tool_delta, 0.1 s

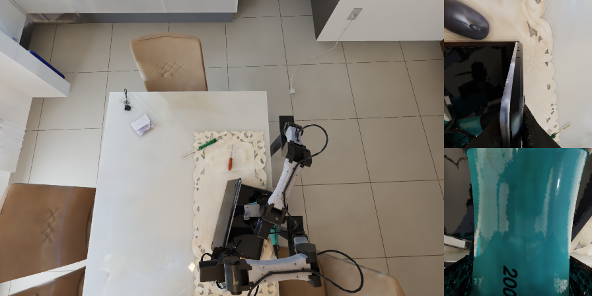R 192 1079 -27, 1 100 9, -13 -9 99, 81. L -4 930 -195, -16 99 6, -95 -17 25, 14. Camera 1143, 0 97 24, 100 0 0

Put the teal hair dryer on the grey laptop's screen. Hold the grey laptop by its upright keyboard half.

R506507502509501502459 L500500500500500500486
